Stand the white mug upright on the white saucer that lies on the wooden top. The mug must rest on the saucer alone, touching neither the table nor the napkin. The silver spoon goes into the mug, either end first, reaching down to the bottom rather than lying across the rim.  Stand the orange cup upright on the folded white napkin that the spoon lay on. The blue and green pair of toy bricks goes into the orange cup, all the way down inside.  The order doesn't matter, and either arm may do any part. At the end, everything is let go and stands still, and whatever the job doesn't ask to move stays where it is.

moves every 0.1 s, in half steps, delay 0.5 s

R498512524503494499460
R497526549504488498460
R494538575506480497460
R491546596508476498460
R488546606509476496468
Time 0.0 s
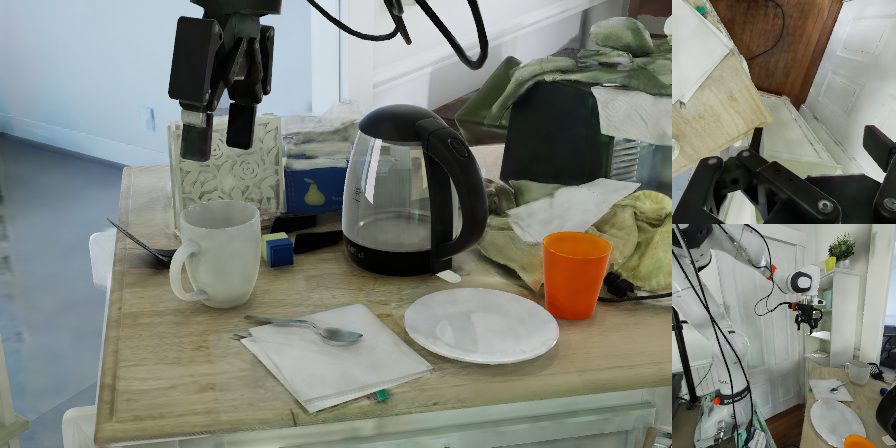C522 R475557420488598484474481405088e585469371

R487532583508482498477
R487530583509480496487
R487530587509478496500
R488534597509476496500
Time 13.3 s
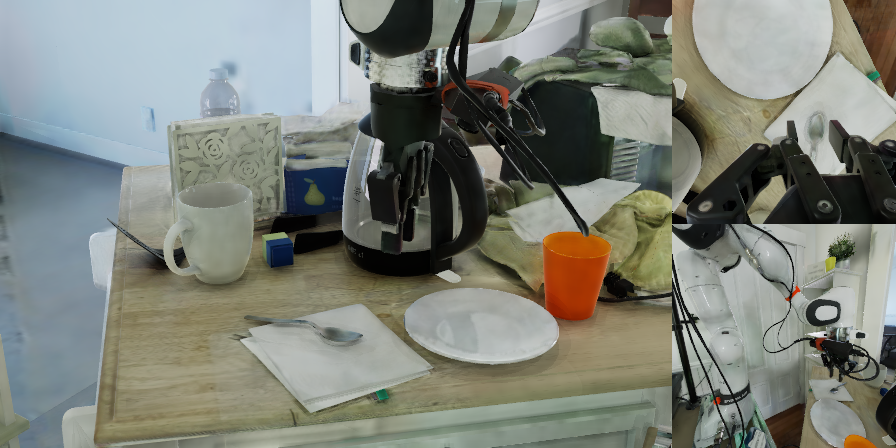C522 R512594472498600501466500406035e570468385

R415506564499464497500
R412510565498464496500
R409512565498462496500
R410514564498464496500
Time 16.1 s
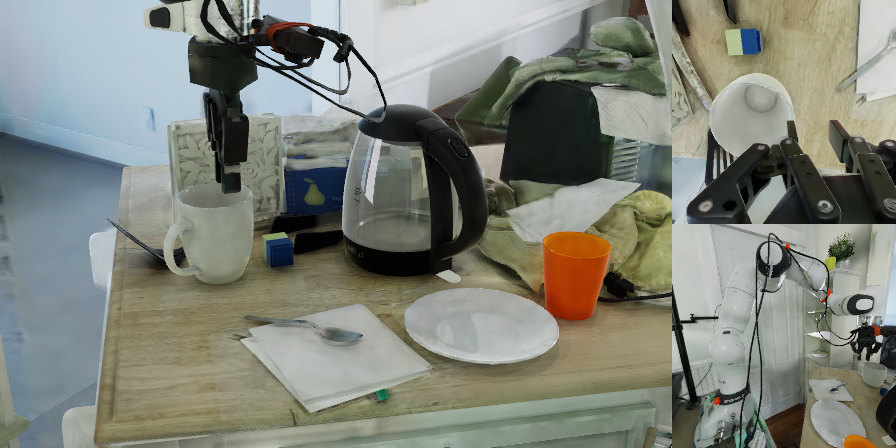C522 R468590499500600500530500405035e532484406

R500496500
hold
hold
R504498498
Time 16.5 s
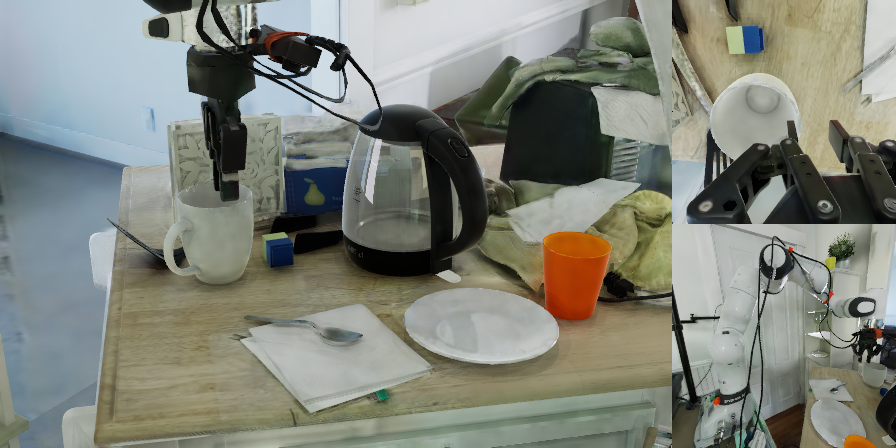C522 R468591500500600500530499405035e531485407

R504498498
R505498496
R505500496
R505500496
R505500496
R503500495
R503500495
R502500497
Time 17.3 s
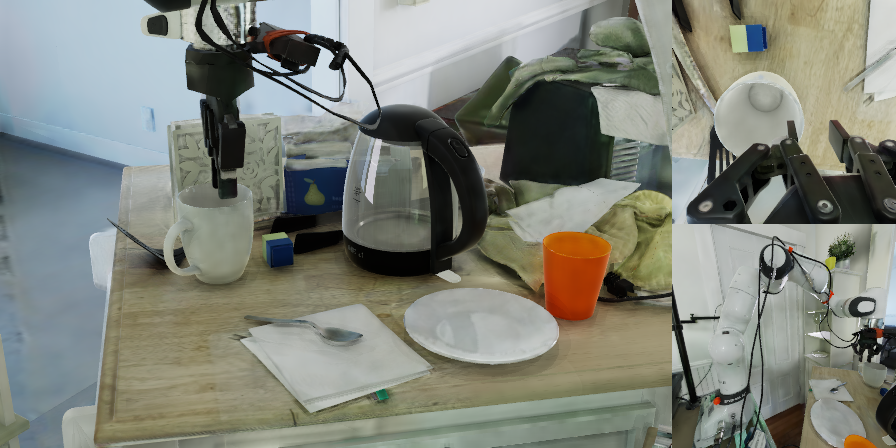C522 R468591500500600500530500405035e531485407

hold
hold
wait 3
R494514506
R490526510
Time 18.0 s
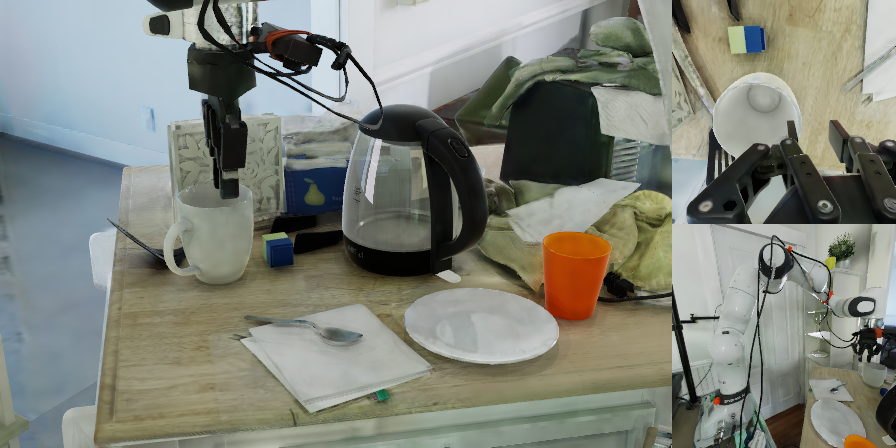C522 R468591500500600500530500405035e532484407

R490540510
R490550510
R492552509
R494546510
R494538510
R494532510
R495528509
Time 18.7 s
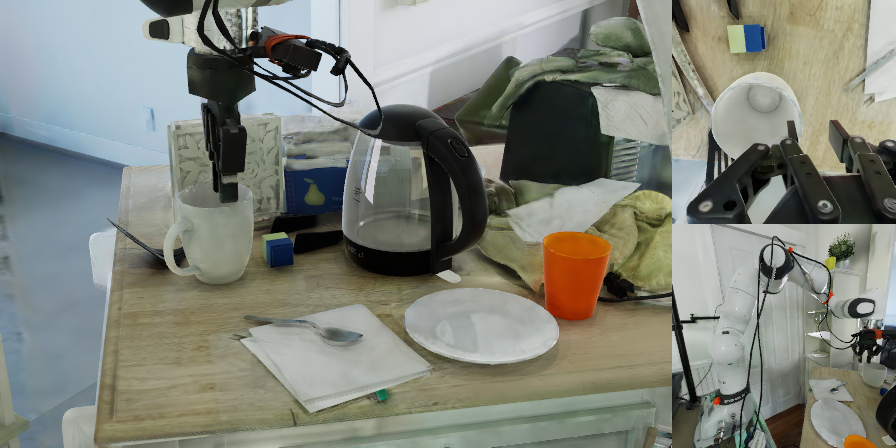C522 R467594500500600500530501405035e531485407

R495528509
R497530510
R497526510
R497520510
